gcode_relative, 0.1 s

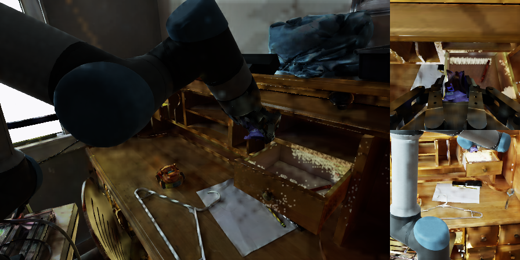R 651 -50 308, 58 19 -79, 32 -95 0, 33. Camera 378 -407 504, 29 87 -39, 94 -34 -6

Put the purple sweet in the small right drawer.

G91 G1 X11.5 Y-4.3 Z-14.5 A0.0 B0.0 C0.0 S0.0
